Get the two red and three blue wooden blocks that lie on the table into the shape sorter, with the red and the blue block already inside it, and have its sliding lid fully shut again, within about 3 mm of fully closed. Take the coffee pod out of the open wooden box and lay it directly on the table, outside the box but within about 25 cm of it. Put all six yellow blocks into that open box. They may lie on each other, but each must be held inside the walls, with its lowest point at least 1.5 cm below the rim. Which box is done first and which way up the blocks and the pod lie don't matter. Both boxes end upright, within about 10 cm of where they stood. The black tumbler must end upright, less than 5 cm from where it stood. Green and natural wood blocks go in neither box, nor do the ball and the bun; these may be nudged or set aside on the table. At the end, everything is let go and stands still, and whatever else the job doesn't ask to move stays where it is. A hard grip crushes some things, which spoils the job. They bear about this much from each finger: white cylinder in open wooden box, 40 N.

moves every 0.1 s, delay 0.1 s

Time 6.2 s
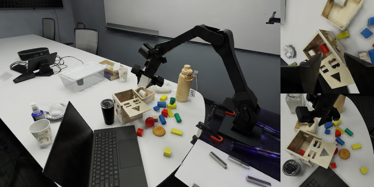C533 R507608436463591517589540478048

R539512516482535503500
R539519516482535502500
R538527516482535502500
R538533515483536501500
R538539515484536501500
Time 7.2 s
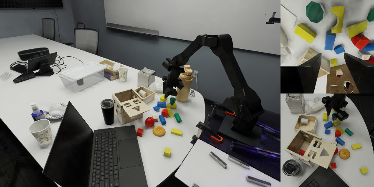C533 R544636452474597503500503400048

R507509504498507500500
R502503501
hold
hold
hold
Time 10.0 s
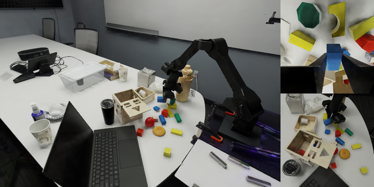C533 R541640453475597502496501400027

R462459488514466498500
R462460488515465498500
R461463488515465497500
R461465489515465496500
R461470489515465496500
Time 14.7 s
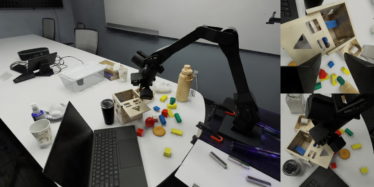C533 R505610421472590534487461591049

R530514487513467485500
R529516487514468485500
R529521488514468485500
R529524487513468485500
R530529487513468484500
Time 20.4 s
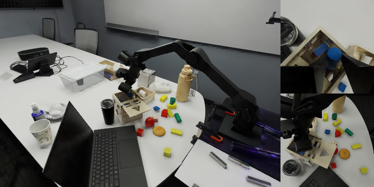C533 R481619438465591523530488595027

R496534503
R497522501500500499500
R498515501
R499507501500500500514
R499502501500500500511
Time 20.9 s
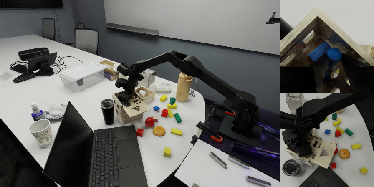C533 R480633438467592522530489595028

R499500500500500500507
hold
hold
hold
hold
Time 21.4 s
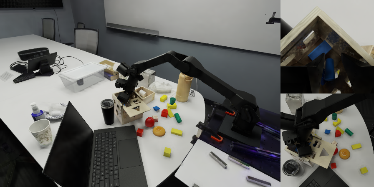C533 R479633438467592521530489595035

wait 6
R503491499
R507483496
R515469492499501499500
R522460489498501498500
R538466490495501492509
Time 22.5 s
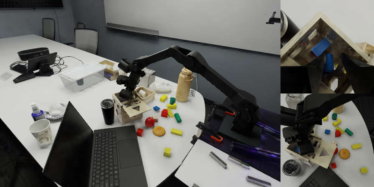C533 R483625436468592521530489595035

R549476491493501487509
R558491493491502483505
R560500495490502482500
R559510495490502481500
R557516495490501481500
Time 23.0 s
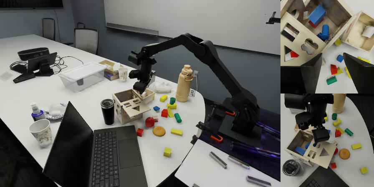C533 R509617433492599508531494595044

R554523495490501482500
R553528495490502483500
R546533496492502486500
R539535496494501488500
R522530498497500494500
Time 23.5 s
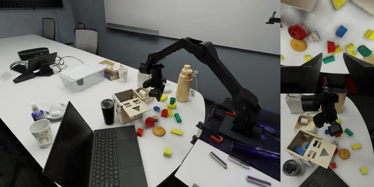C533 R533628432519598494533499594044

R509523499
R501512499
R500503500
hold
hold
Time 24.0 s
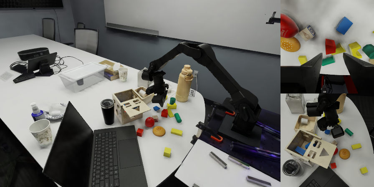C533 R539637431524597492533500594044

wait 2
R502510499
R505520498500499499500
R507528496
R507530497
R506524498
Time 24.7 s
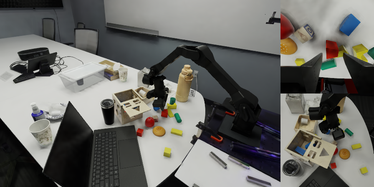C533 R541645430525597492532500595044

R505517498
R502507500500500500477
R500503500499500500477
R500500500500500500489
R500500500500500500494
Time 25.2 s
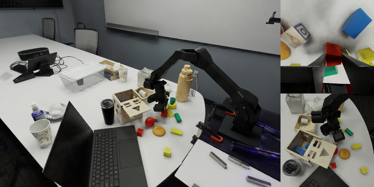C533 R542651430525597492532500595028

R500501499500499500494
R500500500500500500494
R500500500500500500504
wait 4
R499492500
R498483501
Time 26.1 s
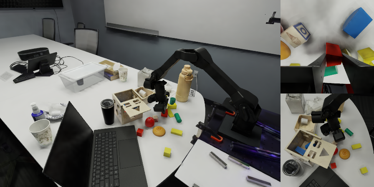C533 R542650430525597492532500595028

R489469502503503502500
R482460502506506503500
R473454503509509504500
R469454503510511505500
R467453503511513506500
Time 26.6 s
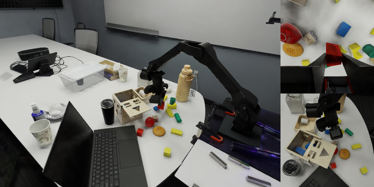C533 R534634431520598498540494591028

R468454502511513507500
R464456503512514508500
R462458503512514509500
R457463504513516512500
R454468505514518514500
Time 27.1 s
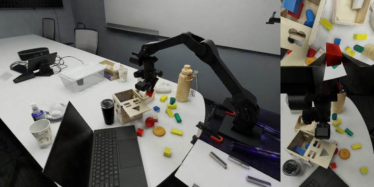C533 R516612432508599515562484577028

R449481506515520517500
R445492505515520518500
R454517506511517515500
R464535506507513511500
R480547505503507505500
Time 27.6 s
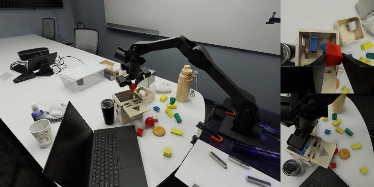C533 R491610434491592537586489550028

R490548504501503501500
R496539502500501499500
R499531502499501498500
R499519502
R499514502
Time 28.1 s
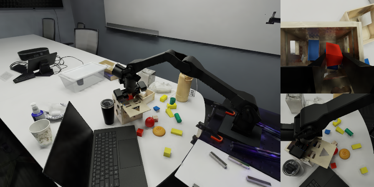C533 R488630435492592538588489546028

R500507500500500500514
R500502499500499500511
R500500499500499500507
hold
hold
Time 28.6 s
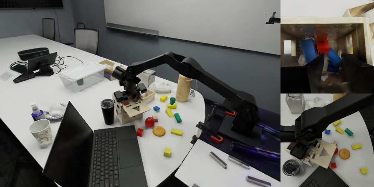C533 R488633436492592538588489546037

hold
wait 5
R500490499
R500480498
R502465493501495500500
R504455489503489499500
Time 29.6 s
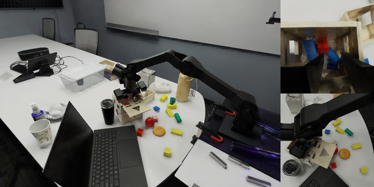C533 R488628435492592538588489546037

R507468485504477494513
R507486483504467490513
R509499481504463487506
R509500482505463487500
R508499482506463488500
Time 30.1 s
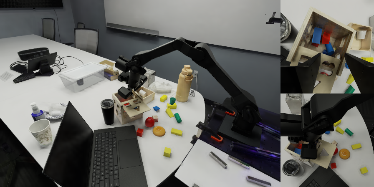C533 R491617427485592537554476580051

R508500482506463489500
R508500481506463489500
R508500482507464489500
R508501482508464489500
R508501482508463489500
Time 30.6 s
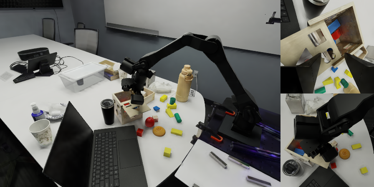C533 R496616418478591535490463592050

R508500481508462489500
R508500481509463490500
R508500482510463491500
R508500482510463490500
R508500481511464490500
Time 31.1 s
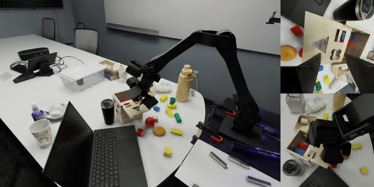C533 R500616409472591532432458560050

R509500481511464491500
R508500481511463491500
R508500483512464491500
R508500482513464492500
R509501481513464492500
